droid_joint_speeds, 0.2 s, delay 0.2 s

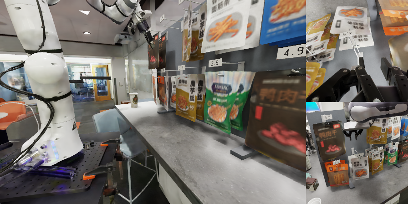R joints 25 -8 22 -98 -18 108 52, 450 391 511, 44 -1 -90, 4 100 1, 34. Camera 316 -531 291, 13 97 -19, 99 -14 -3

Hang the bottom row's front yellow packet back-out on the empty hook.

[-0.09, -0.19, 0.07, -0.39, -0.29, 0.13, 0.49, 0.61]
